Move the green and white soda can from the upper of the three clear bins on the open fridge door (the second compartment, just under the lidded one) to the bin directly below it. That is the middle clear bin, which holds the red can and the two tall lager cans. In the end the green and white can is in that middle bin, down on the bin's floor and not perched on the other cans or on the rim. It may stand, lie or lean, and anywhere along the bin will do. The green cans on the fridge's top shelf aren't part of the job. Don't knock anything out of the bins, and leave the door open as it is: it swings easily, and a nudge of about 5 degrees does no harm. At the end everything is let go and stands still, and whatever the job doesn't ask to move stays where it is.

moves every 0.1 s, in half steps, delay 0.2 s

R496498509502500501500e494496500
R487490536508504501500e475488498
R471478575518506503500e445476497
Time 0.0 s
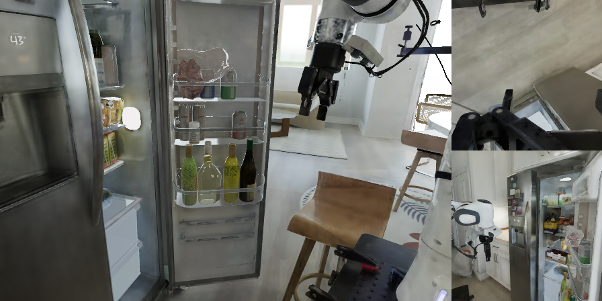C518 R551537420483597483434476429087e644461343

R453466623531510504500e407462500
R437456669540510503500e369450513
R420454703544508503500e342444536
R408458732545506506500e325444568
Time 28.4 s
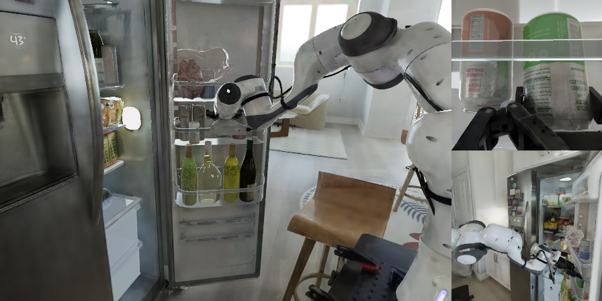C518 R496563559492542591400502490067e588496435

R480534516474496505490
R481530514482498508490
R479524513488498508490
R480520511492498510490
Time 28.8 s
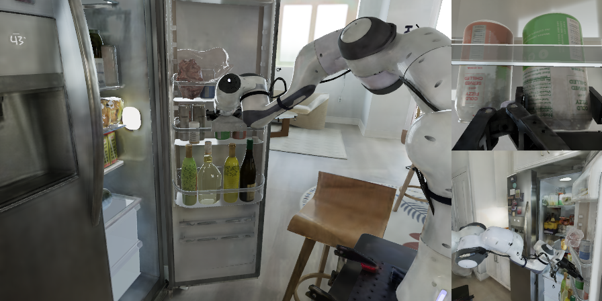C518 R496566559492552585401505488067e589499436

R480518511492498510490
R481514509492500510490
R483514510492500510490
R485512511494500508490
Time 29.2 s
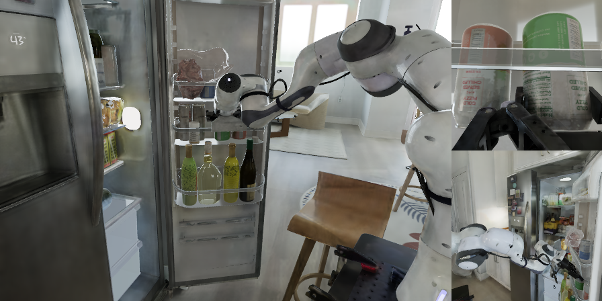C518 R496567559492554584401504487067e589500437

R489508511498500506490
R492504508
R495504502
R494504498
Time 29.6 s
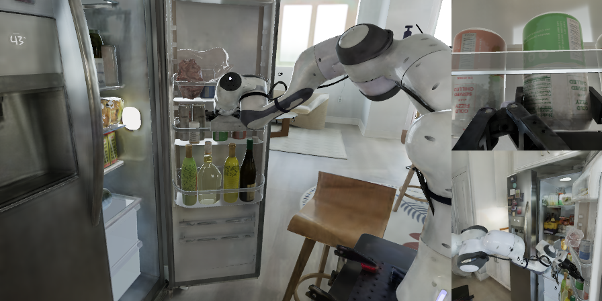C518 R494568561489556582401500487067e589502438

R498504495
R500504496
R503504497
R503504497
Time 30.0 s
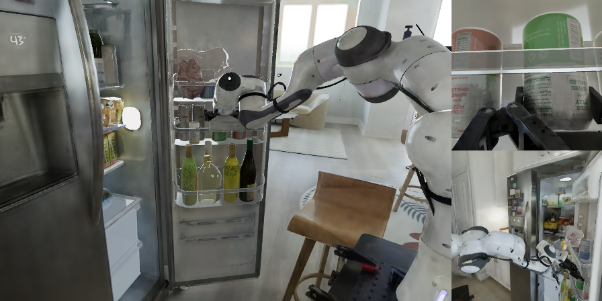C518 R493568561489556582401500487067e588503438

R505504498
R505504498
R505504498
R505504498
R503504497501502498517
R503504497501502498517
R503504497500502500517
R503500497500502500511
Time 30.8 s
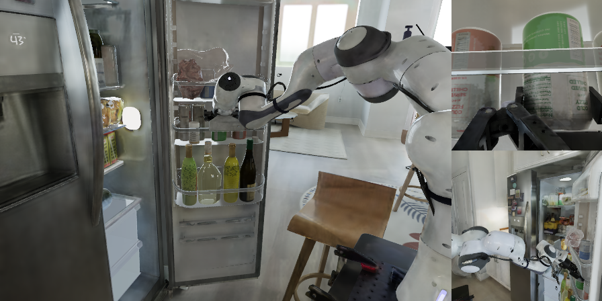C518 R493569561489556582401500487070e588504438

R503496497
R503496497
R503496497
R503496497
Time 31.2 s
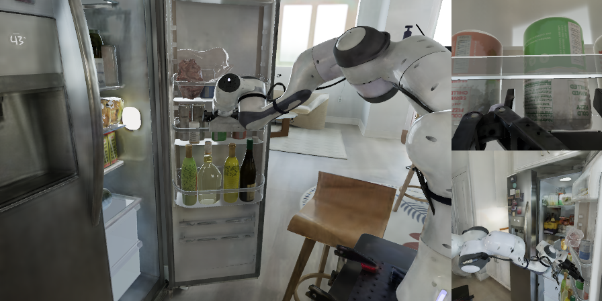C518 R493570561489556582401501487084e588504438

R503496497
R503494499
R503494499
R501496498
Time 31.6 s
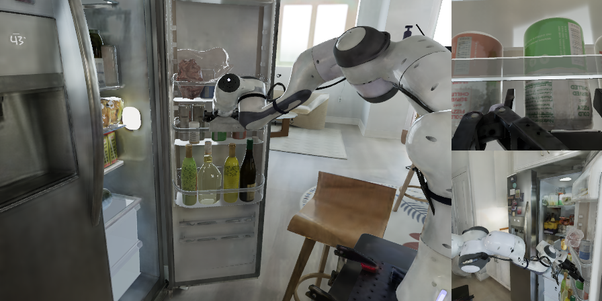C518 R493570561490556582401500488084e588503438

R505472461
R511450427
R514444415
R520446420
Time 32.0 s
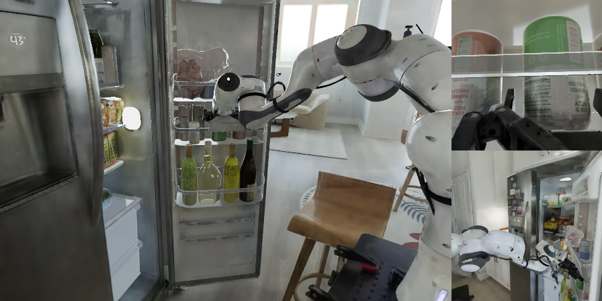C518 R493568559490556582401500488084e588501437

R523462434
R523478449
R519488460
R513490469
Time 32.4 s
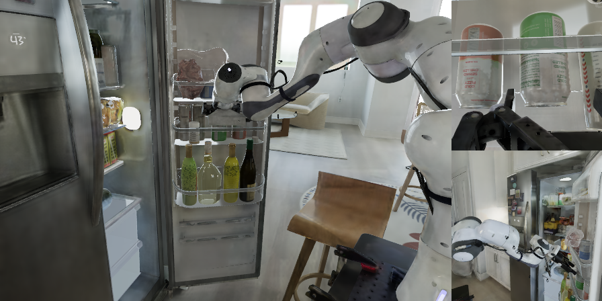C518 R494560549489555583401500487084e592490433

R509490473
R506490476
R505488478
R504488480
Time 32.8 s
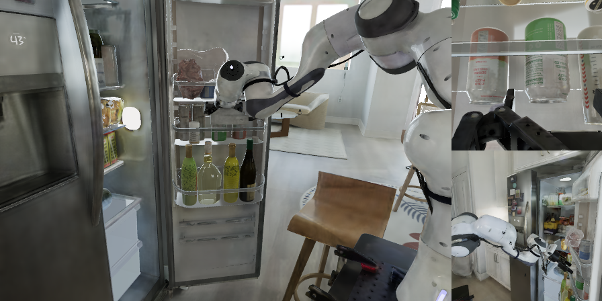C518 R496559545490555583401501488084e594486430

R502490486
R502492490
R500494496
R499496497
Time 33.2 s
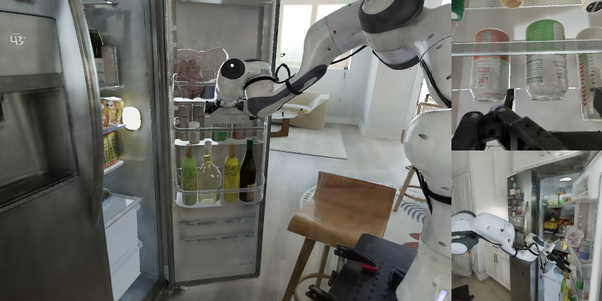C518 R496557542490555583401501488084e595483429

hold
hold
hold
hold
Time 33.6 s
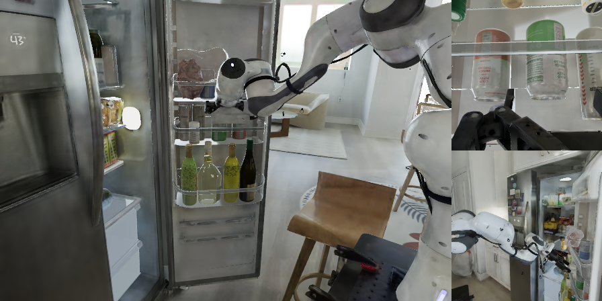C518 R496557541490555583401501488084e595483428

hold
hold
hold
hold
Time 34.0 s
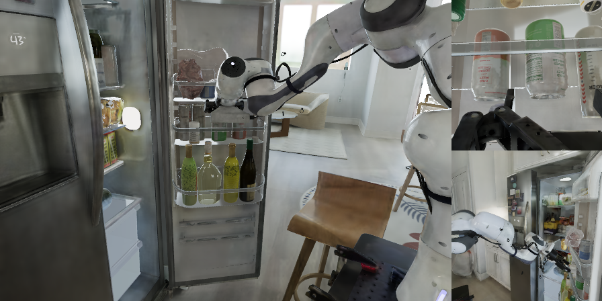C518 R496557541490556582401500488084e595483428

hold
hold
hold
hold
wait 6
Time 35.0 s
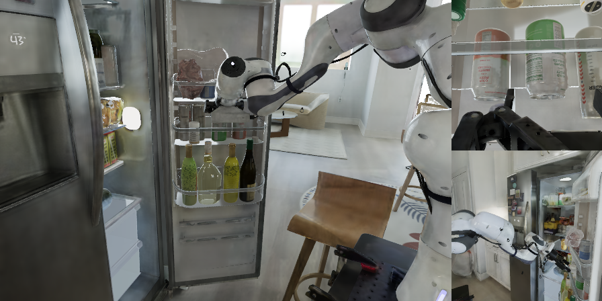C518 R496557541490556582401500488084e595483428

done
